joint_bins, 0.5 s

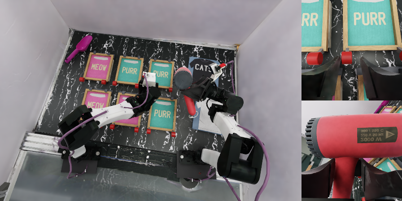R joints -11 84 31 83 -79 87, 281 -182 261, 34 94 8, 56 -13 -82, 54. L joints -53 114 69 4 -39 -29, 361 -29 61, 86 -9 -51, -9 -100 1, 47. Camera 38 -43 856, 30 0 -95, 4 -100 1

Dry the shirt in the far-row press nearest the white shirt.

128 127 128 126 128 127 101 128 128 128 128 128 128 140
